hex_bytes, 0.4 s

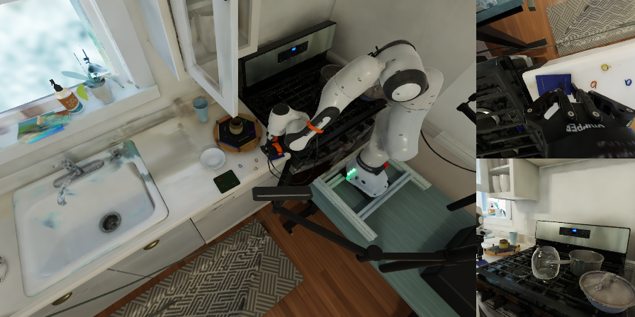R 181 1024 662, 0 100 0, -95 0 -30, 25. Camera 1056, 0 85 53, 100 0 0

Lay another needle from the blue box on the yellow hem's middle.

8067F784C7FE7F1800B7F
